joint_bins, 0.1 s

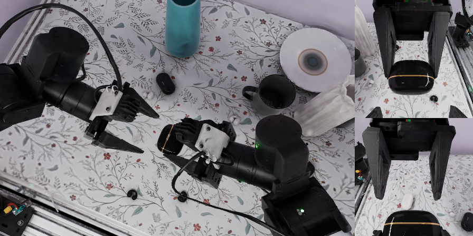R joints 43 101 79 -7 -43 -20, 278 22 247, 0 93 -36, 100 0 -1, 54. L joints -30 89 70 -22 54 32, 274 83 250, -2 -92 -39, -100 1 3, 65. Camera 185 -14 757, 25 10 -96, 37 -93 0

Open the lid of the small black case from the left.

128 127 128 128 128 128 135 128 128 128 129 128 128 182
